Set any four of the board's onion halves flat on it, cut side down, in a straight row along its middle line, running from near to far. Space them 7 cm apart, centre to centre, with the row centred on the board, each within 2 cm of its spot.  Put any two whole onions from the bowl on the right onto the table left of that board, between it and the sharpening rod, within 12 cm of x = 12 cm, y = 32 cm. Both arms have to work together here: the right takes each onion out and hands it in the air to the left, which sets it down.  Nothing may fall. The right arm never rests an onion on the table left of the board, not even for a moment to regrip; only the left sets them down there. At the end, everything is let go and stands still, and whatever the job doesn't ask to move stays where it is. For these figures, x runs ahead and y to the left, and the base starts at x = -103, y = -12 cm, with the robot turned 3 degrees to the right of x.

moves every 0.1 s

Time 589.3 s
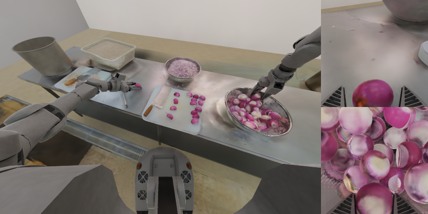C554 R657629363521597509417513554050e623516283 L449649416559558556569500428077e397558287 E500554

R498486499500500500495 L499492498
R497484498500500500495 L496490498
R496485497500500501495 L495490498
R496486497500500501505 L495490498
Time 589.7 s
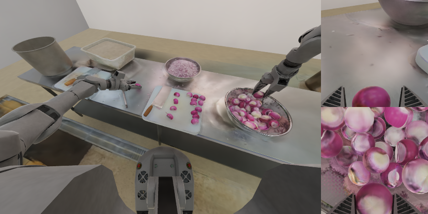C554 R657624363522597509417513554050e624514282 L449645415559558556569500427077e395557286 E500554

R497486496 L495490498
R497485496 L495490498
R496485496 L496490498
R496486497e502500496 L496490498
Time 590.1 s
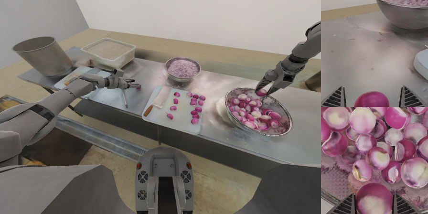C554 R656618362522597510417513554050e624511280 L448640415559558556569500427077e392555284 E500554

R497486497e502500496 L496490498
R498487496 L495490498
R497485497 L495490498
R496491498 L496494499
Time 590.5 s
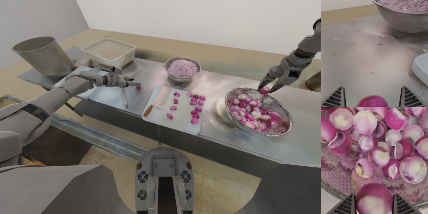C554 R656611361522597510417513554050e625510279 L447636414559558556569500427077e390553282 E500554

R497497498 L497499500
R498501497 L498500500
R498501497 L498500500
R498501497 L498500500
R498501497 L498500500
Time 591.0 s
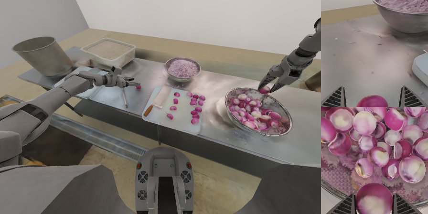C554 R655611361521597510417513554050e625510279 L447635414559558556569500427077e390553282 E500554

R499501498
hold
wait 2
R472500515501496504500e497498506
R398498545504486514500e489492520
